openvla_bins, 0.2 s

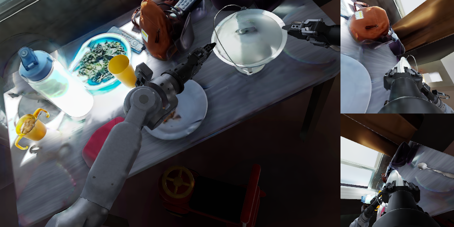R 328 -231 838, -57 -30 77, 71 28 64, 32. L 121 -190 880, 64 -60 49, 24 -45 -86, 30. Camera 844, -27 -42 -87

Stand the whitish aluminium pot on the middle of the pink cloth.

125 126 131 128 128 128 87 130 126 130 128 127 128 86
